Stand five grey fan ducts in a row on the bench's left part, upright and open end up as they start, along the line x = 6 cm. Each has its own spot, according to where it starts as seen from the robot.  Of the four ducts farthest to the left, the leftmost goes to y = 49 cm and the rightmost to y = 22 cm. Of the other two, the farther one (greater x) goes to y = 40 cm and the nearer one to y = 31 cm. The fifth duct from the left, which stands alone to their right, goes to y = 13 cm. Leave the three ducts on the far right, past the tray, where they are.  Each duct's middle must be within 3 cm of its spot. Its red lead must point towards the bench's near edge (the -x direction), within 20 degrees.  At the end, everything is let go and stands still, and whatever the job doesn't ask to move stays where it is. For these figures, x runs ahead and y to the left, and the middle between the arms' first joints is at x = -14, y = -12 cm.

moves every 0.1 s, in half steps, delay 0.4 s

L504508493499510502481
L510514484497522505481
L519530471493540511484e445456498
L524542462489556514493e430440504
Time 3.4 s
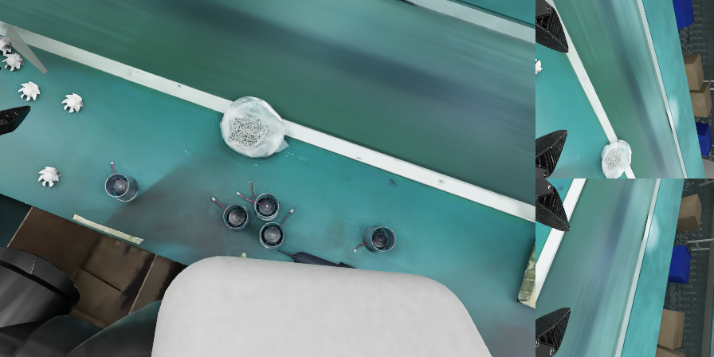C580 R635657262498556583600498504093e567654180 L394662319562559552565499424093e400641217

L523556451489566520500
L527558450491568519500
L529556450494568521500e453448537
L529554452496570520500e453444537
L526558446498572521500
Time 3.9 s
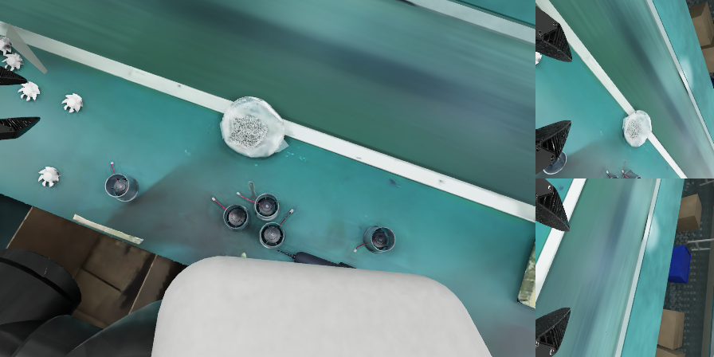C580 R635657262498556583600498504093e567654180 L398668313570566527535501406073e392634219

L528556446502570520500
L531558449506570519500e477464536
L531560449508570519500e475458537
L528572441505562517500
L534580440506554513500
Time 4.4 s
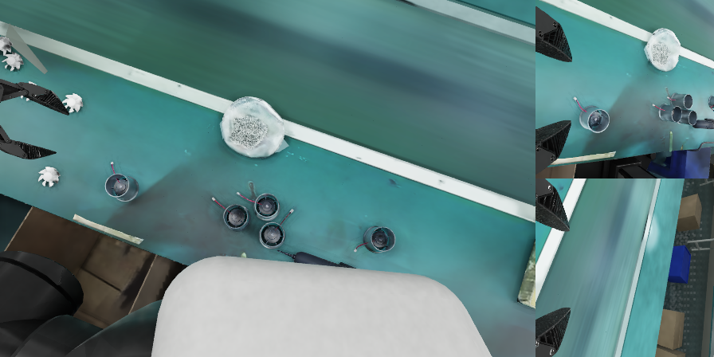C580 R635657262498556583600498504093e567654180 L405681300559579484472501404073e382624228

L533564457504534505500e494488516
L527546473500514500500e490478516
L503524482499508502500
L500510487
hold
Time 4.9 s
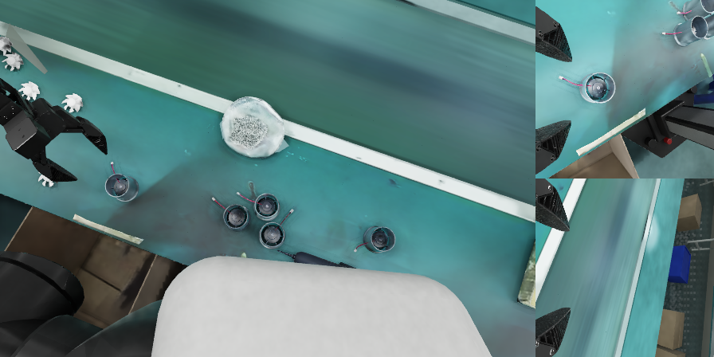C580 R635657262498556583600498504093e567654180 L413699288533588466427501432073e380619235

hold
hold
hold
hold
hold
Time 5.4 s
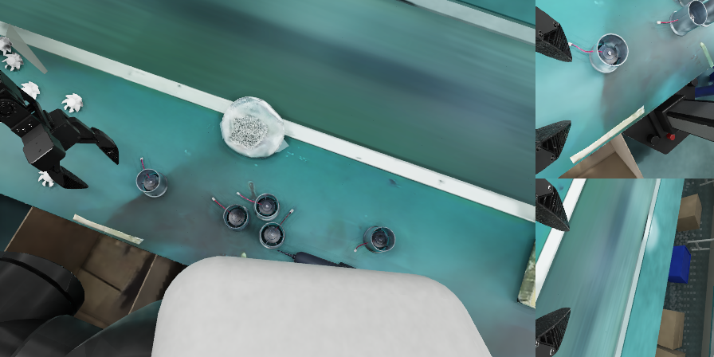C580 R635657262498556583600498504093e567654180 L415703285531588464424500436073e379617236

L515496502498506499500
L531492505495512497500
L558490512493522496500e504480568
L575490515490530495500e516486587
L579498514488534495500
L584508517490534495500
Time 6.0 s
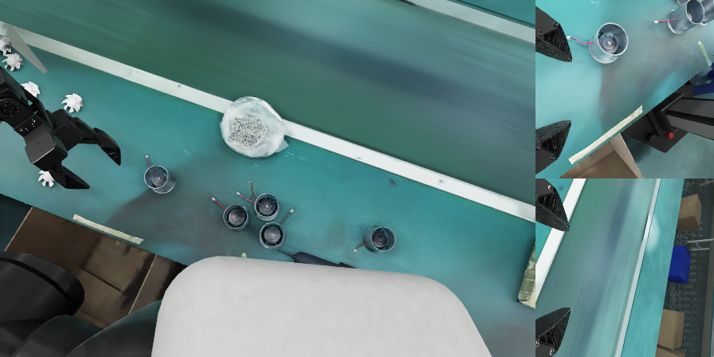C580 R635657262498556583600498504093e567654180 L417703285530587462422500438073e380617239

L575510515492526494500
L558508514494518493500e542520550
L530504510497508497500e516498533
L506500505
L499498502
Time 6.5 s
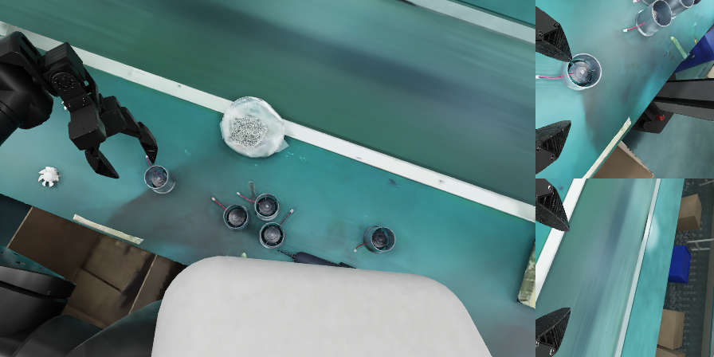C580 R635657262498556583600498504093e567654180 L434702288521582447408498460073e387621255

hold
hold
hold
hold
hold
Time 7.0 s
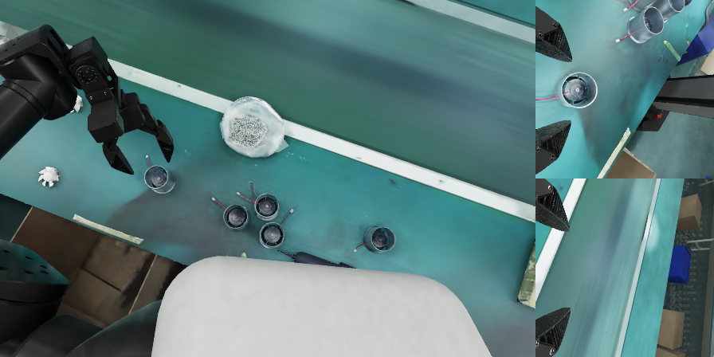C580 R635657262498556583600498504093e567654180 L440703289520581445406499466073e392623261

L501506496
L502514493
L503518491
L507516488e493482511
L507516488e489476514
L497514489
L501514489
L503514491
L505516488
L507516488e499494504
